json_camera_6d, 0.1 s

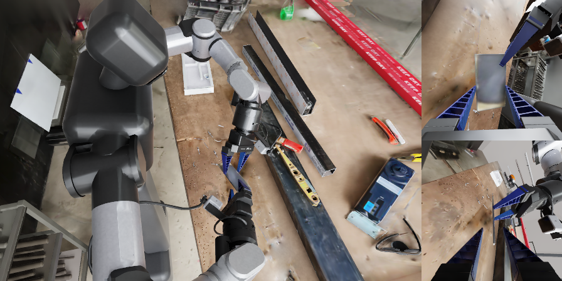R 80 151 859, -5 -55 84, 47 -75 -46, 47. L 75 105 903, -20 96 20, -69 1 -72, 70. Camera 871, 0 -62 -79
{"right": {"position": [0.080, 0.151, 0.859], "rotation": [-0.879, -0.372, -0.299, 0.475, -0.749, -0.462], "gripper": 0.047}, "left": {"position": [0.075, 0.105, 0.903], "rotation": [0.693, 0.284, -0.662, -0.693, 0.011, -0.721], "gripper": 0.070}}

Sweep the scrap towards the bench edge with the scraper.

{"right": {"position": [0.081, 0.144, 0.868], "rotation": [-0.879, -0.364, -0.308, 0.473, -0.748, -0.466], "gripper": 0.026}, "left": {"position": [0.075, 0.105, 0.904], "rotation": [0.693, 0.285, -0.662, -0.693, 0.012, -0.721], "gripper": 0.030}}
